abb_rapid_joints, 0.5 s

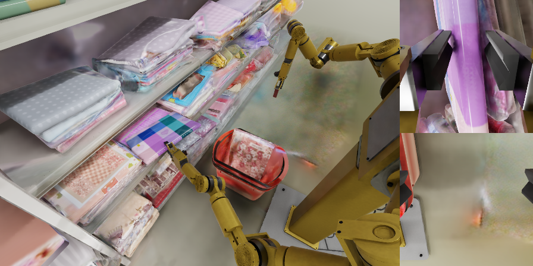R joints -48 40 85 -100 57 135 29, 423 -466 583, -1 -2 -100, 0 -100 2, 91. L joints 48 76 -48 -52 -3 19 56, 778 227 525, 82 -40 -40, -36 18 -92, 30. Camera 290 671 1337, 36 -57 -74, -84 -54 0
T_ROB_R: MoveAbsJ [-48.1,40.2,85.1,-100.1,57.4,135.4,29.0], vmax, fine, tool0;
T_ROB_R: g_MoveTo 91.0;
T_ROB_L: MoveAbsJ [47.8,75.7,-48.0,-52.2,-3.4,19.0,55.5], vmax, fine, tool0;
T_ROB_L: g_MoveTo 30.5;

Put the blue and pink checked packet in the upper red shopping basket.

T_ROB_L: MoveAbsJ [51.1,74.5,-49.8,-61.1,-0.9,24.0,54.2], vmax, fine, tool0;
T_ROB_L: g_MoveTo 0.0;
